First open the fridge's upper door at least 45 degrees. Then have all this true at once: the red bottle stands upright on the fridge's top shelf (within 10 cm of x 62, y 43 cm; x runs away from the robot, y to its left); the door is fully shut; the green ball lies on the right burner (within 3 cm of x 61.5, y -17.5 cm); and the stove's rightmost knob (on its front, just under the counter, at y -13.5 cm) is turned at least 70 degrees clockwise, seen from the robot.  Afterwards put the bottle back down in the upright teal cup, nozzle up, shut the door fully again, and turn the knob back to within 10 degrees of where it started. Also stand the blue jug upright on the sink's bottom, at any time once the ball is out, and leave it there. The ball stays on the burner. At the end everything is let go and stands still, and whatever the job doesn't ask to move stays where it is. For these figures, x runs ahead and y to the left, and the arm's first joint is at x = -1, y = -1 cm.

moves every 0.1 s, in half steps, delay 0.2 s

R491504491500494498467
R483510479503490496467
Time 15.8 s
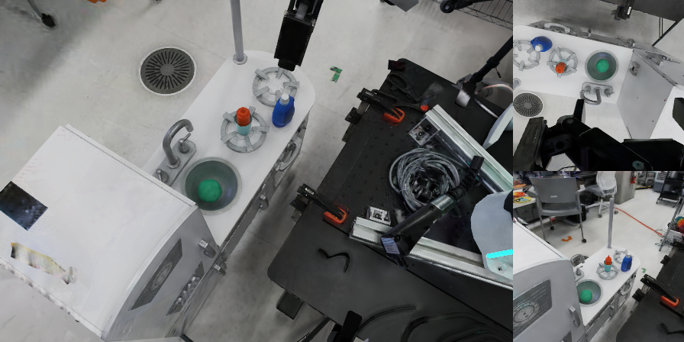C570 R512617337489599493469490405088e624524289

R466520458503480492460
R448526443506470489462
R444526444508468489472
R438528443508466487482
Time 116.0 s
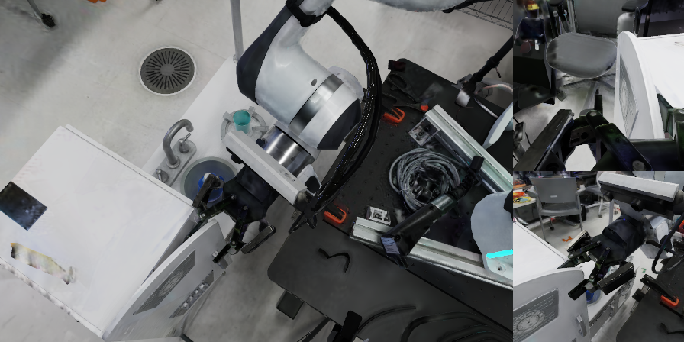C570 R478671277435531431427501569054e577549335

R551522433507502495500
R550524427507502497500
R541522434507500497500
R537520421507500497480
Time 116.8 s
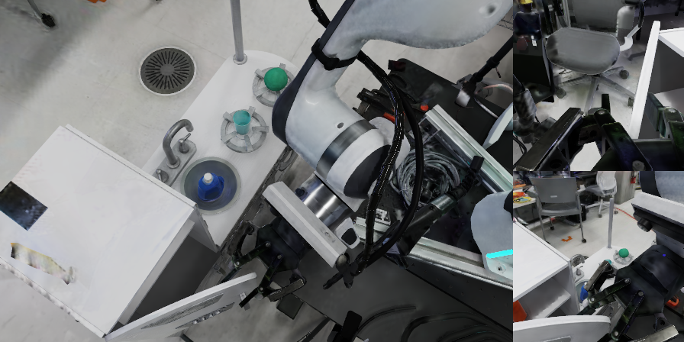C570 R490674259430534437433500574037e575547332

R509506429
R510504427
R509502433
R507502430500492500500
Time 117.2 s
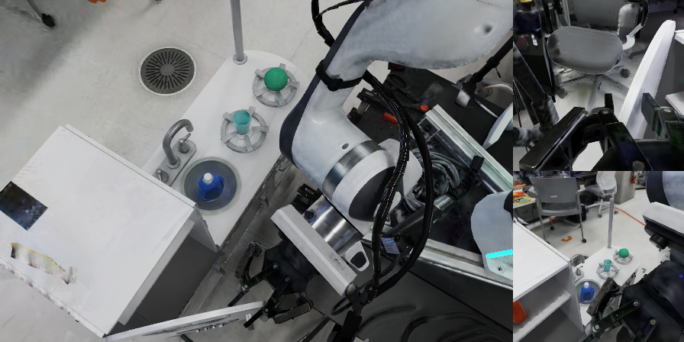C570 R492675253429534439435500576034e573547329

R506502436500490500500
R506502438500488500500
R513498443500488500500
R521494445500486500500
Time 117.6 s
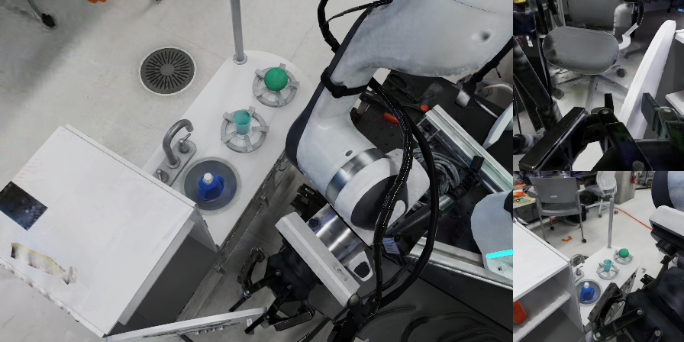C570 R492675251427535441437500578034e572547328

R538484453500486500512
R553476462498486500512
R561474486500486500517
R555476521500490500508
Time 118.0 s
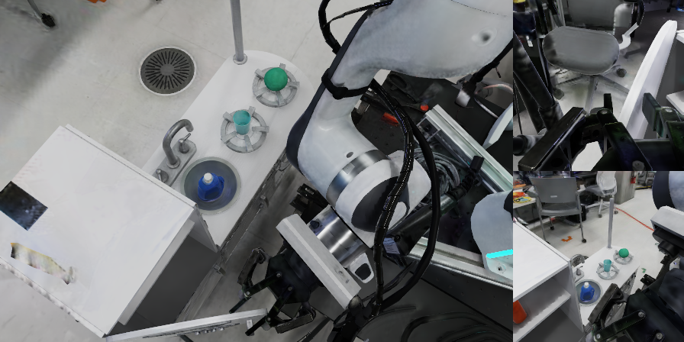C570 R494674249428535440436500577041e572546328

R539482533500494500507
R530484537
R526486528498494500500
R523486520496494497500
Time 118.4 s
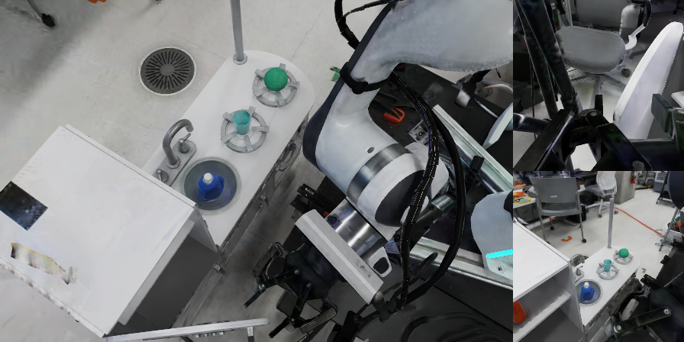C570 R500672252429535439435499576053e577543327

R518486515496494497500
R515486510498494498500
R512486504498492500500
R512488502498492500500e516488490
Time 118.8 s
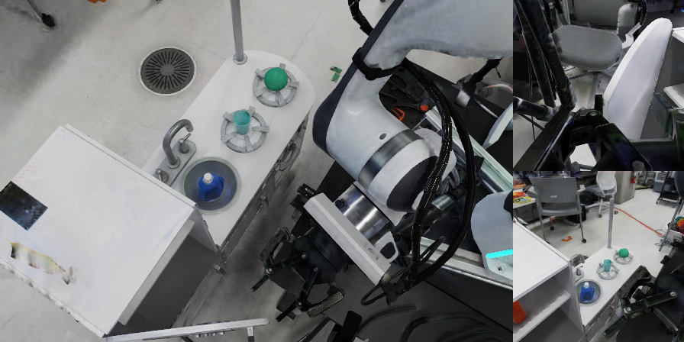C570 R503672257428535439435499576054e581540326

R512488502496492499500
R511488506496494499500
R509490506496494497500
R506490499496494497500
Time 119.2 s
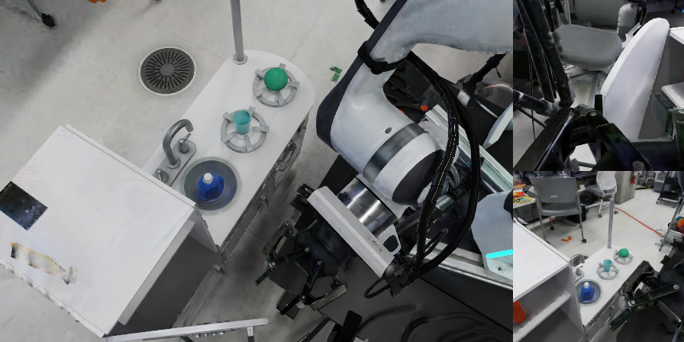C570 R504671259429535439434499575054e583539326

R505490493498494500500
R504490488498494500500
R504490488498494500500
R502490490498494500500
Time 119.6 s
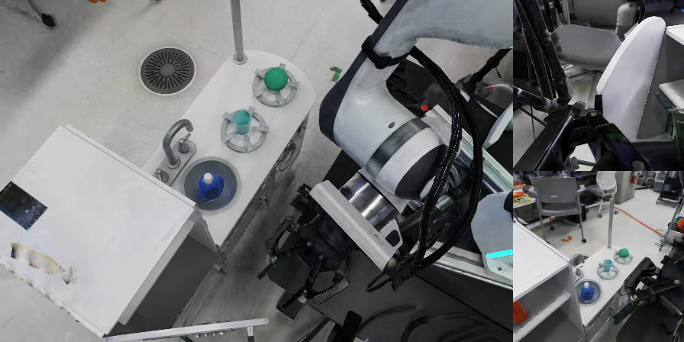C570 R505671261429535439435499576054e584539326

R501492492498494500500
R501494496
hold
hold
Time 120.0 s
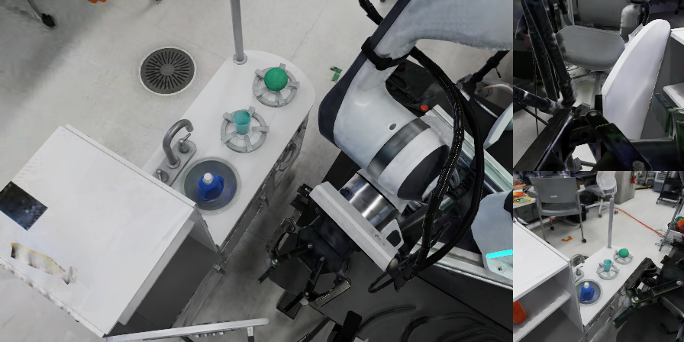C570 R505670260430534437433500574054e585538325

hold
hold
hold
R482498501498504502500e492510513
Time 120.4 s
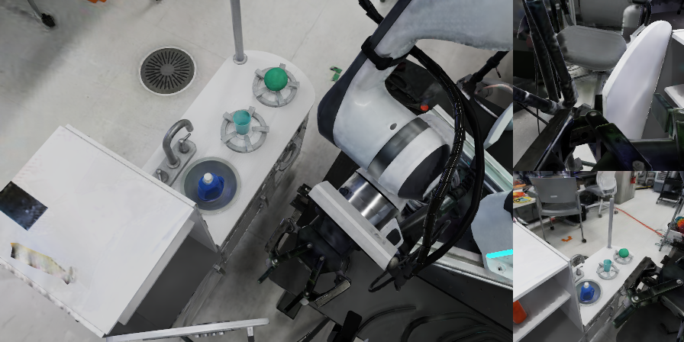C570 R505669260431534437432500574054e585538324

R441492505493512507500e475528532
R382494515490526513500e450560559
R329512529485540516500e418600584
R303554539488550512500e386642601
R310610548491556503500e365678606
R338664551497556493500e361698595
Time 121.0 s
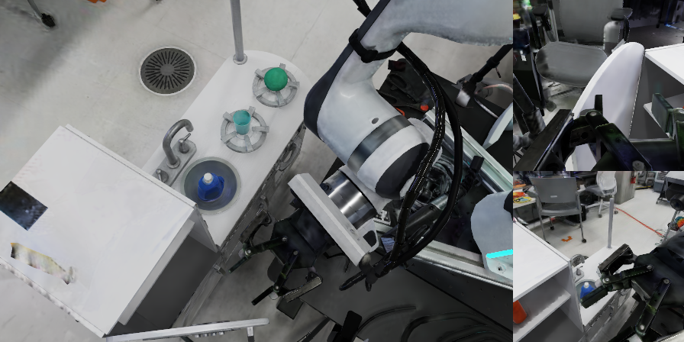C570 R489665263421526444442498581054e581541327

R381694546502548486500e372698577
R427684529505534483500e398670554
R464646510505520485500e431626536
R481602507504512486500
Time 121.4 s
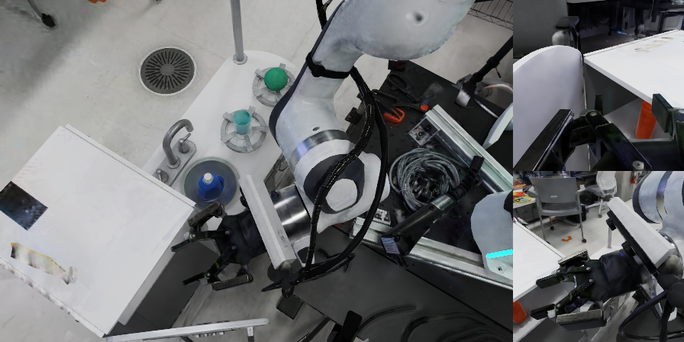C570 R466676272409522465464500593053e567558336

R491570505506508489500
R498554500506504491500
R505550495506502491500
R509550491506502489500
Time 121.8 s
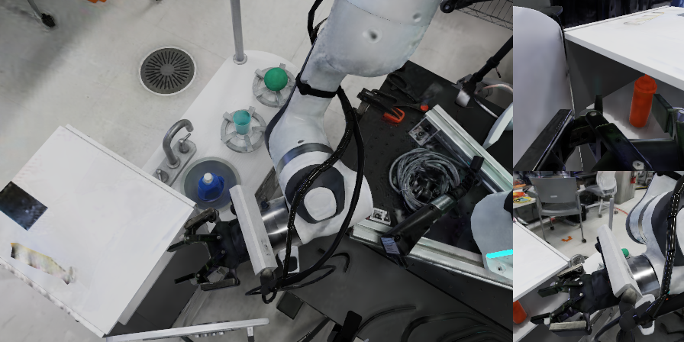C570 R462685274407524471470501595053e561569341

R510546489506500491500
R508538489503500492500
R505524493
R502512498
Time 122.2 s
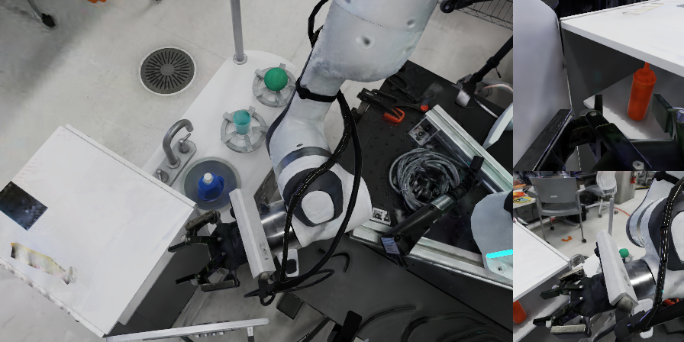C570 R462689273408527472471500596053e560571340

R500502502
R499496504
R499494504
R502494502
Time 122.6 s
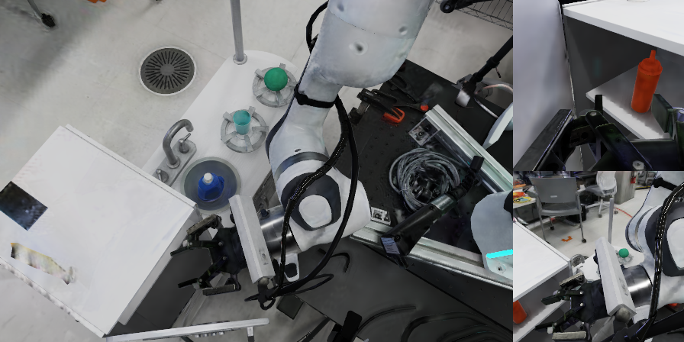C570 R463692273408529472471500596053e559573340

R502494500
R504494501
R504494501
R504494501
R504494501
R504494501
R491494503500502502500
R477496502499506504500
R450498506499514508500
R424500508498522512500
R406508507497526516500e467578505
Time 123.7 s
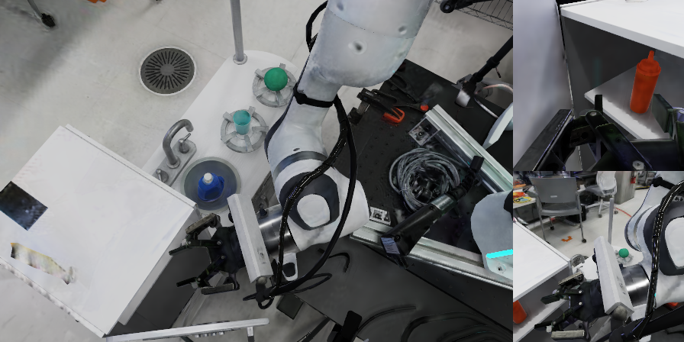C570 R462692273408529473472500596053e558573340

R400518502497528516500e462600508
R408536507497526516500
R416548517498526514500
R424552518498522512500e475624518
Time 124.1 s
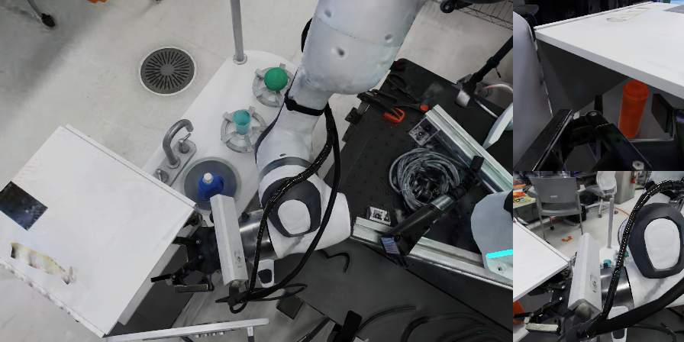C570 R450689275404523483482500598053e556577339

R430550517498520510500e481618517
R442542511499514508500
R454534507499512506500
R471526505501508504500e499572516
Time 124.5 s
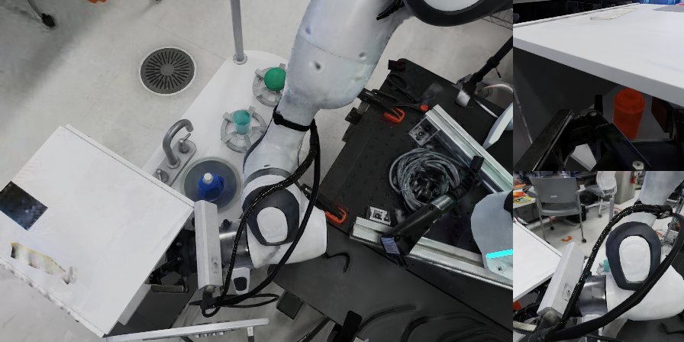C570 R441693277402519490490500599053e553588341

R481520503501506504500e502556514
R489518502501504504460
R493518503502502502460
R495518503502502502460e513548522
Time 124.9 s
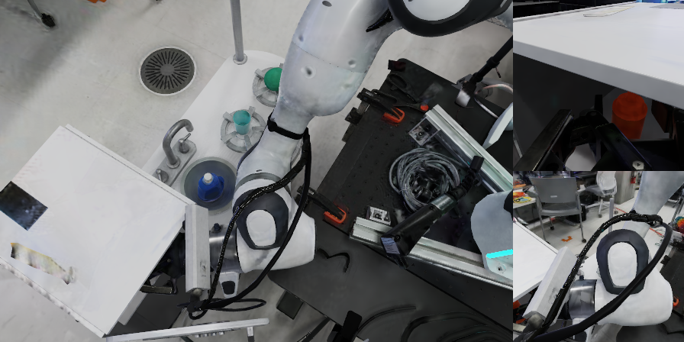C570 R437694277402518493493500600052e552594342

R495516503502502502460e511546522
R497516504500502502467
R500516502498502500467
R502516502500500500467
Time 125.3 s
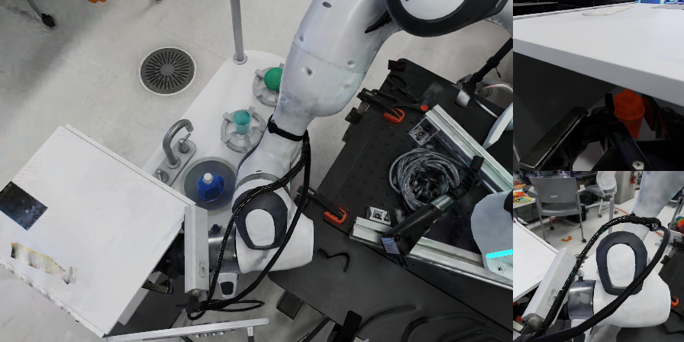C570 R436695277402517494494500600033e553597343

R502516500
R502510500
R502504500
R514496498501498494490
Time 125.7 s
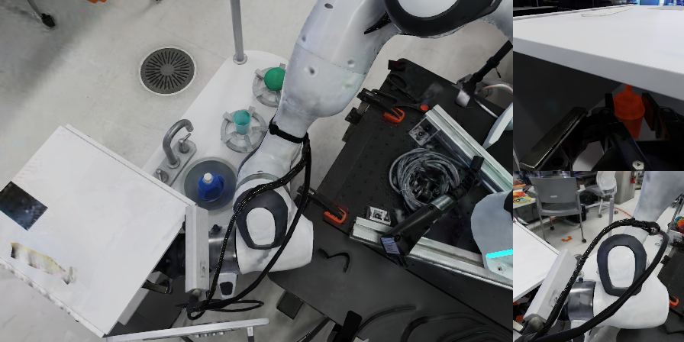C570 R436695277401515494494500600033e554601345

R525488496501496494490e524498526
R548486490502492490490e537490536
R572484483500488488490
R590482482500484488490
R597480479502480488490
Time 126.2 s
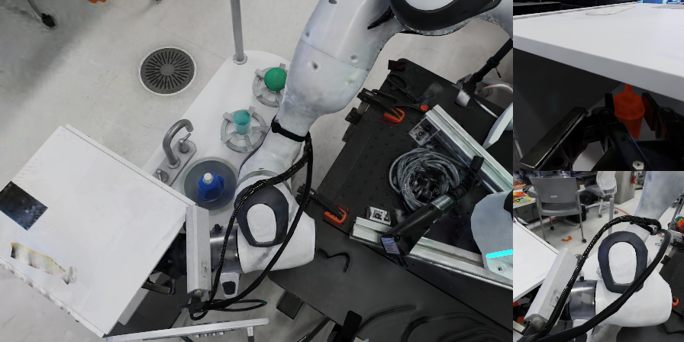C570 R438695277402518492492500600033e556601348

R580480482501482492490e540456531
R575480488503480492490e535448524
R568478491505480493490
R564478494505482493490
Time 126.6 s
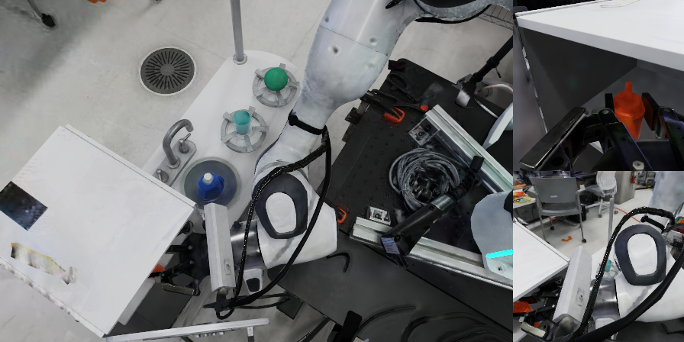C570 R448695274404523485485501599033e563601354

R558476493505484495490
R552476494505484495490
R541478495505486497490
R537478496505488497490
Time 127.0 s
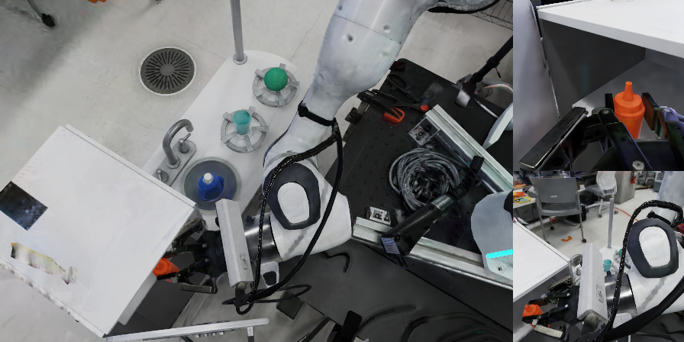C570 R454694274405525480480501598033e567600357

R537480498503490496490
R537480496503490496490e511444498
R539480498501488494490
R535480499501490496490
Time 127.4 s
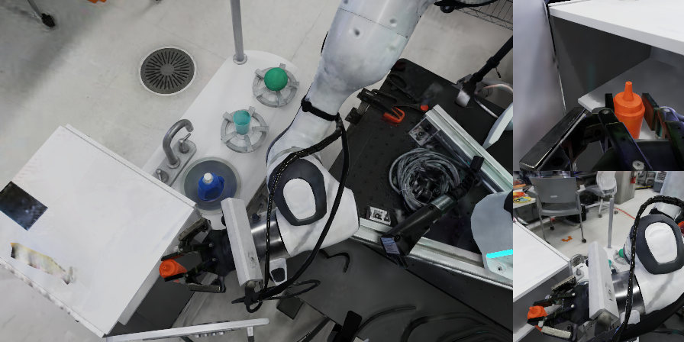C570 R458694273406526476476500597033e568598358

R530482503503492496490
R524482502503494496490
R520484499503494496490
R519484497502494498490
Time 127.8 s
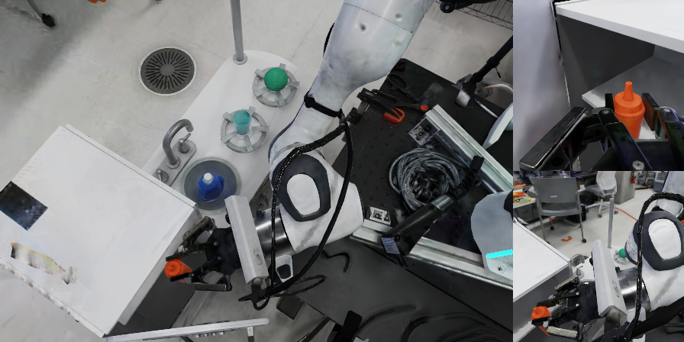C570 R460693273408528474473500596033e570597359

R518484499
R514484502
R507486509
R500488514
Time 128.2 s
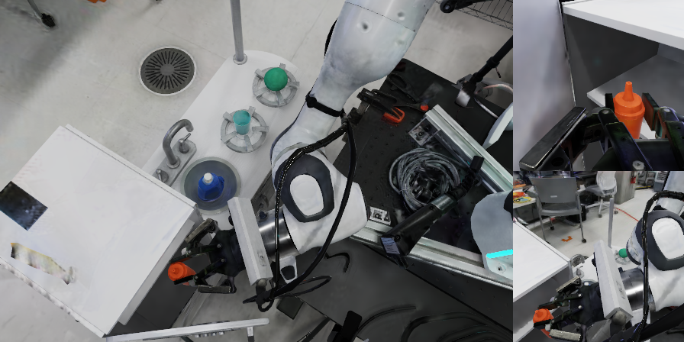C570 R462693272408528472471501596033e571596359

R494492515
R494496511
R495502505
R496506499
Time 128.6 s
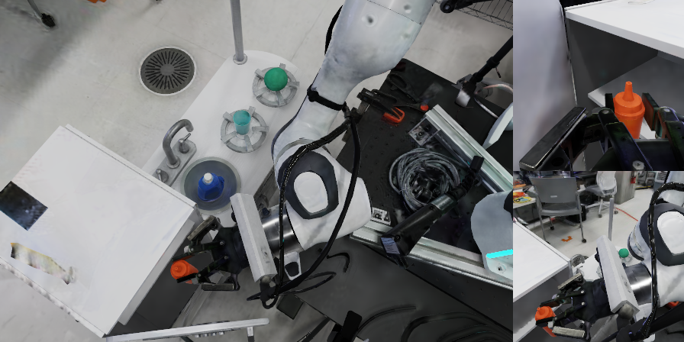C570 R463691273409528471470501595033e571591358

R498508498
R498506500
R496504501
R495502503
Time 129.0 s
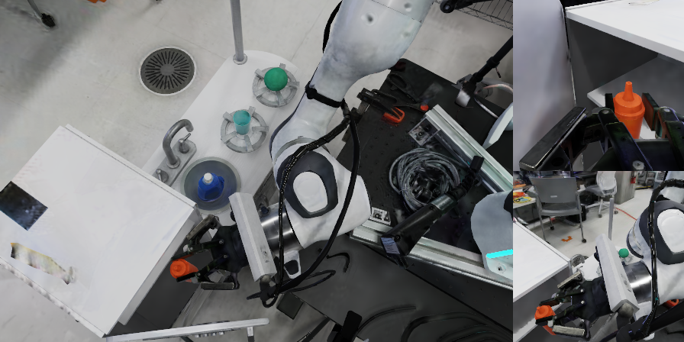C570 R463691273409529471469499595033e570589357

R493502503
R494502501
R496502501
hold
hold
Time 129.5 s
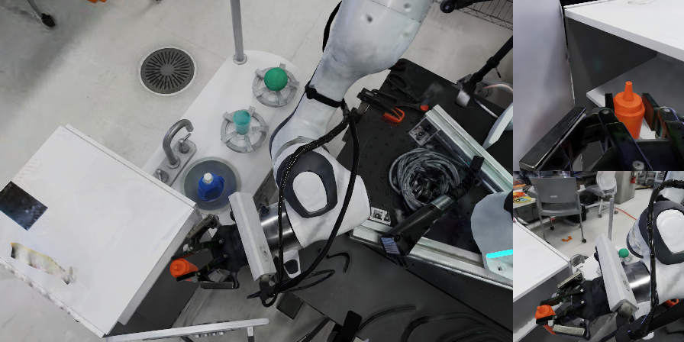C570 R463691273409529471469499595033e570589357

hold
hold
hold
hold
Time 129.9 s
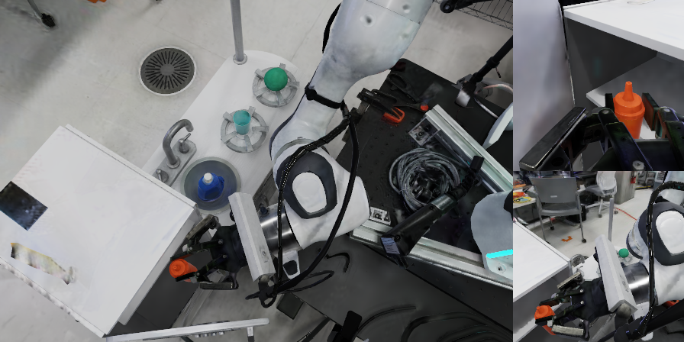C570 R463691273409529471470500595033e570590357

hold
hold
hold
R514492514
R524484526500498502490
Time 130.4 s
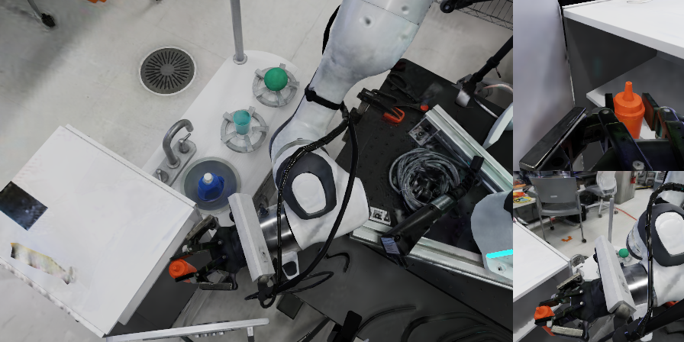C570 R463692273408529471470500595033e570591358

R544472543
R562462557497496504490
R575452563497494504490
R581446566497492504490
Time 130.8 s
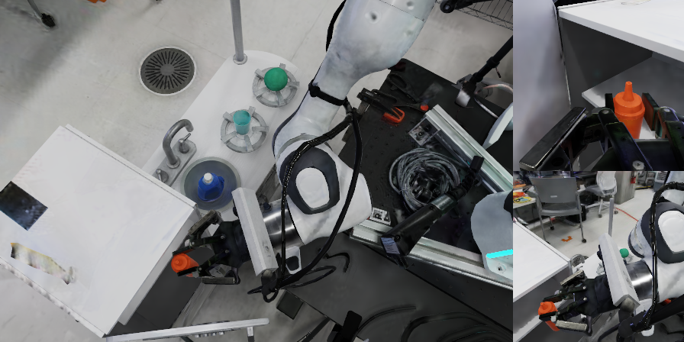C570 R464691276408527472471499596033e573590360

R585444564498490502490
R585444560498488502490
R567456539498488500490
R564460543498488498490
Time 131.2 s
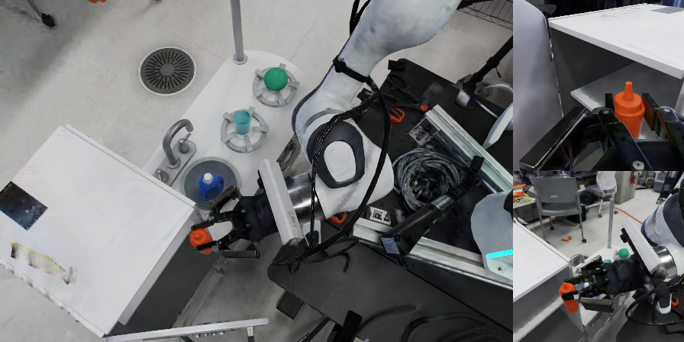C570 R473685287407523472471499596033e587588366

R562464544498486498490
R563464551498486498490
R554478569498484498490
R544494582501484496490
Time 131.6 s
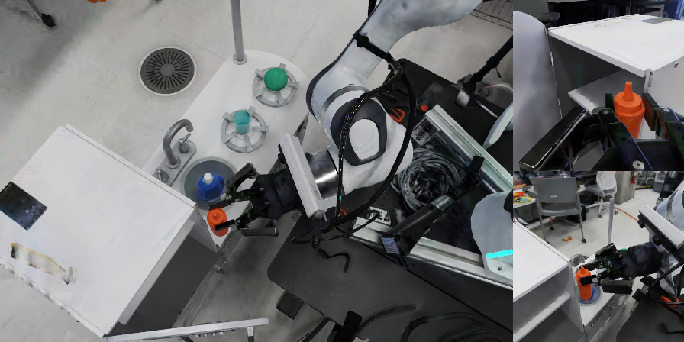C570 R481680295407520469468499595033e598583368

R533506586501482496490e542456491
R518514588501482494490e524464490
R510522591501480494490
R505530592501480492490
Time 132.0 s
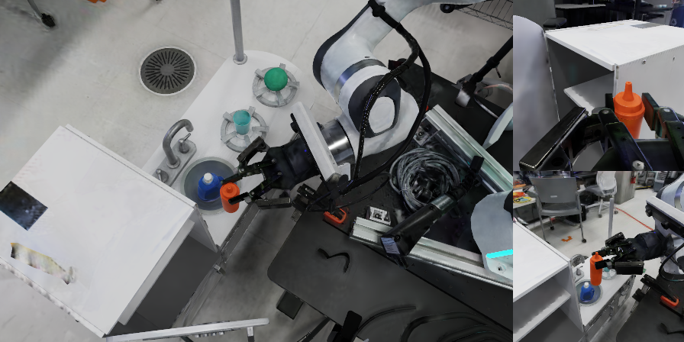C570 R486679306409517463462499593033e608580369

R505526570501484492490
R504526574501486492490
R504526576501486494490
R502526587501484494490
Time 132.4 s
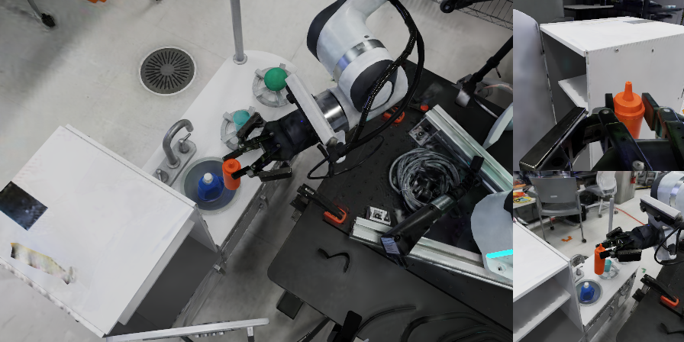C570 R486682319412516455455499589033e610580369

R499518569501486496490
R497520570501488496490
R497524570501486496490
R497528583499486496490
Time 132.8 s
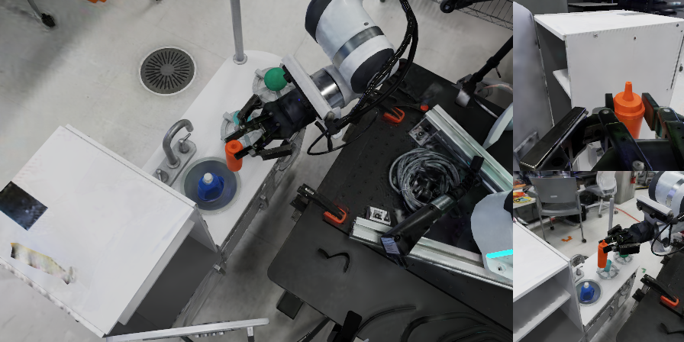C570 R487686330414516451450499587033e610580369

R497522566499488496490
R497530568501496496490
R497538566501502496490
R498550575501506496490e479526505
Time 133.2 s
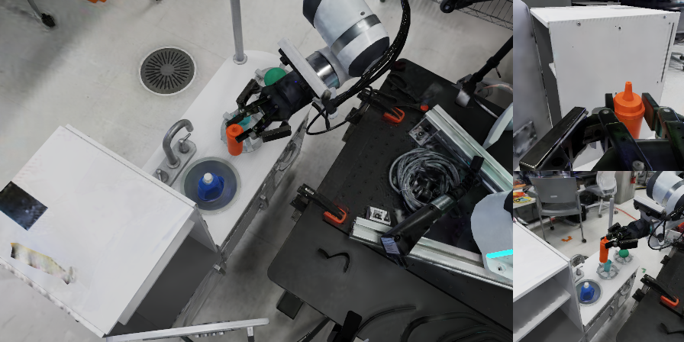C570 R487690340417517447446499584033e608582369

R499540557e481524505
R498546561498508498490
R496550564500510498490
R496558576500514498490
